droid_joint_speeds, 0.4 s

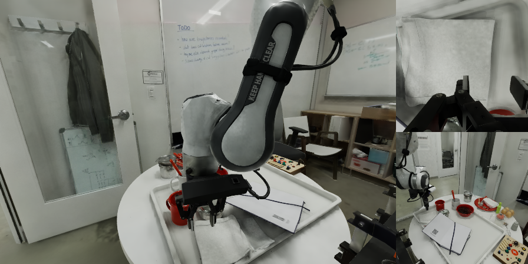R joints 21 43 11 -122 -21 163 65, 445 308 93, -1 1 -100, 27 96 0, 50. Camera 132 481 442, 85 -46 -25, -48 -88 -3

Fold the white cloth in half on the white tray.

[0.04, 0.10, -0.03, 0.07, -0.01, 0.03, 0.01, 0.40]
